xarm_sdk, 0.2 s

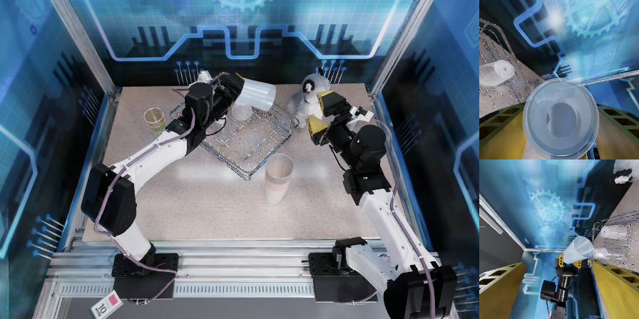R 338 -196 364, 88 47 6, 6 1 -100, 93. L 453 18 322, 83 -54 -17, -5 -37 93, 69. Camera -173 3 961, 51 1 -86, 0 -100 -1
right.set_servo_cartesian([338.4, -196.3, 364.0, -86.6, -0.9, -62.1])
right.set_gripper_position(848)
left.set_servo_cartesian([452.9, 17.9, 322.0, 100.2, -19.4, 53.7])
left.set_gripper_position(632)

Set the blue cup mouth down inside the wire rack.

right.set_servo_cartesian([333.7, -194.6, 343.3, -90.0, 0.2, -61.0])
right.set_gripper_position(850)
left.set_servo_cartesian([482.2, 31.8, 291.4, 112.1, -31.2, 45.1])
left.set_gripper_position(498)
